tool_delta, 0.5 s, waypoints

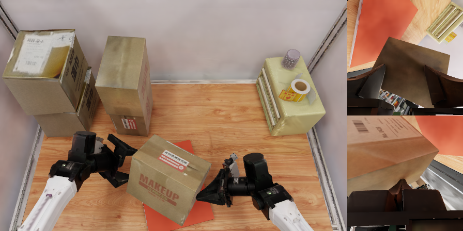R 76 841 194, -90 42 11, 33 83 -45, 0. L -133 848 297, 63 69 36, 36 -67 65, 87. Camera 1027, -1 87 49, 100 1 0

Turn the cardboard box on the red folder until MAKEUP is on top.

R525490487498504492500 L451488494538494457501
